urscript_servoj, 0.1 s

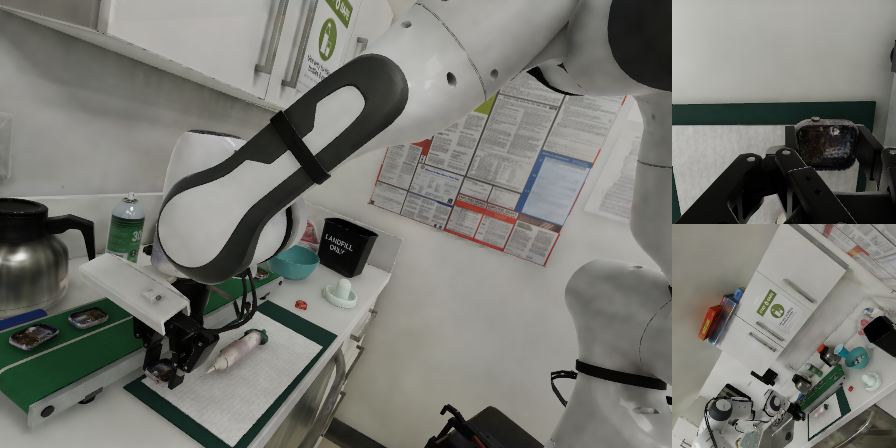R joints 59 26 -19 -122 15 146 93, 439 373 54, 0 2 -100, 90 44 0, 46. Camera 35 532 432, 69 -69 -23, -63 -72 29
servoj([1.0310, 0.4566, -0.3254, -2.1262, 0.2532, 2.5550, 1.6234])
rq_move(121)

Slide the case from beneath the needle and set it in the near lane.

servoj([0.9359, 0.4227, -0.3846, -2.0719, 0.2256, 2.4458, 1.5041])
rq_move(238)
